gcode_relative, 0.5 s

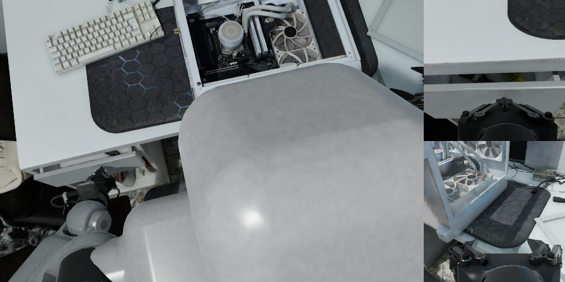R 300 -572 132, 70 40 -59, 50 -87 1, 89. L 297 310 -64, 64 3 -76, 0 -100 -5, 0. Camera 17 29 1056, 25 -6 -97, -23 -97 0

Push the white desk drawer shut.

T2 G91 G1 X17.4 Y-0.1 Z-0.4
